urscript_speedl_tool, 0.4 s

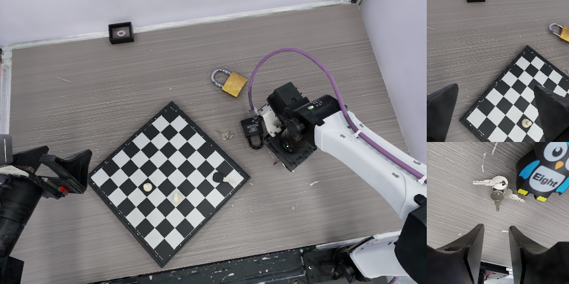R 203 703 142, 0 100 -1, 76 0 65, 31. L -281 509 120, 15 32 94, 98 -17 -10, 87. Camera 755, 0 96 27, 100 0 0

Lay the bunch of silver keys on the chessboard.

speedl(in_tool([-0.003, 0.000, 0.045, 0.01, -0.02, 0.00]), a=5) # right
rq_move(166) # right
speedl(in_tool([0.000, 0.000, 0.000, 0.00, 0.00, 0.00]), a=5) # left
rq_move(0) # left
